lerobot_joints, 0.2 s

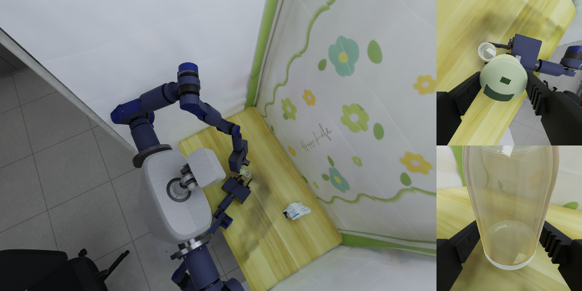R joints -93 99 62 -105 -34 4 5, 390 -7 64, 89 39 -24, 42 -90 11, 55. L joints 113 -112 -99 -100 -62 -34 -97, 352 34 224, -6 -41 -91, -77 -56 30, 46. Camera 117 -168 1429, 15 29 -95, 89 -46 0
{"right_j1.pos": -93.4, "right_j2.pos": 99.0, "right_j3.pos": 61.8, "right_j4.pos": -105.4, "right_j5.pos": -33.7, "right_j6.pos": 3.9, "right_j7.pos": 5.4, "right_grip.pos": 67, "left_j1.pos": 113.2, "left_j2.pos": -112.1, "left_j3.pos": -98.7, "left_j4.pos": -100.4, "left_j5.pos": -62.4, "left_j6.pos": -34.5, "left_j7.pos": -96.6, "left_grip.pos": 56}

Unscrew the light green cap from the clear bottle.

{"right_j1.pos": -92.0, "right_j2.pos": 99.4, "right_j3.pos": 64.6, "right_j4.pos": -99.7, "right_j5.pos": -33.6, "right_j6.pos": -4.1, "right_j7.pos": 11.7, "right_grip.pos": 17, "left_j1.pos": 113.2, "left_j2.pos": -112.1, "left_j3.pos": -98.7, "left_j4.pos": -100.4, "left_j5.pos": -62.4, "left_j6.pos": -34.5, "left_j7.pos": -96.6, "left_grip.pos": 0}
